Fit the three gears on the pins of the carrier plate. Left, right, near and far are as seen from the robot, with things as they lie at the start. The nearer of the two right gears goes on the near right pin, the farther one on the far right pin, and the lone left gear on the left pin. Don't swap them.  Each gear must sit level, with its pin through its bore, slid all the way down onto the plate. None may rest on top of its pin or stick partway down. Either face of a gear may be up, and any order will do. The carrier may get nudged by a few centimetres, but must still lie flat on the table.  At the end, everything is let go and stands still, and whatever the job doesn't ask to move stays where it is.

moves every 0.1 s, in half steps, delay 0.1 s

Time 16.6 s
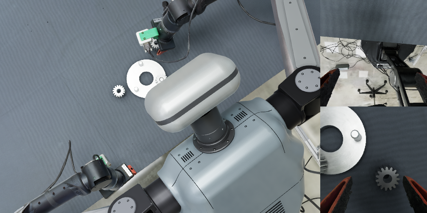C581 R498825365467594490469499595060 L476818246520598492575490565092

R499510514
R502506507
hold
hold
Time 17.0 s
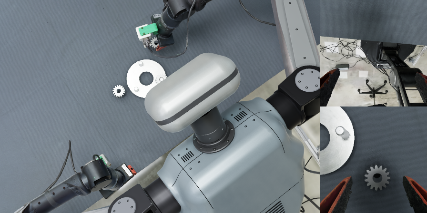C581 R498827368467594490470499595060 L476818246520598492575490565092

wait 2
R499520502
R499538502
R500548497
R499546492
R498536493
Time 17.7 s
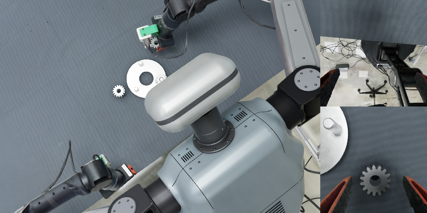C581 R498833369467594490471500596060 L476818246520598492575490565092

R499528494
R498516496
R498510496
R497504498500498500467
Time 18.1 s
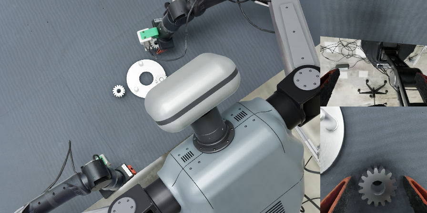C581 R498838368467594490471500596060 L476818246520598492575490565092

R497500498500498500467
R497500498500500500479
R496498499502500501486
R497498498500500500486
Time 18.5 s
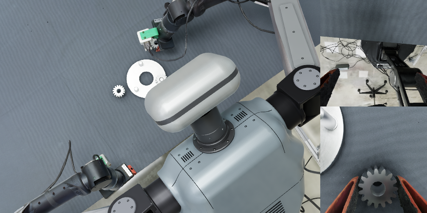C581 R498838368467594490470500596042 L476818246520598492575490565092

R497498498500500500486
R497480498
R498460499
R496424499
R490396503
R473416480
